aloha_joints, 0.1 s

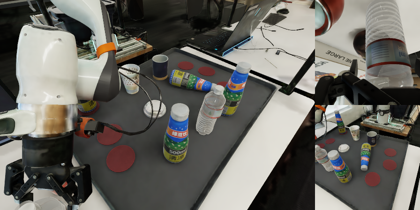R joints -21 60 -16 -69 -2 169 24, 770 -477 126, 47 -46 -75, 70 71 -1, 88. Camera 943 -350 477, -55 44 -71, 64 77 -1
[-0.358, 1.055, -0.272, -1.208, -0.040, 2.946, 0.423, 1.00]

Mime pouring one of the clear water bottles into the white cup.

[-0.374, 1.098, -0.259, -1.151, -0.039, 2.948, 0.413, 1.00]
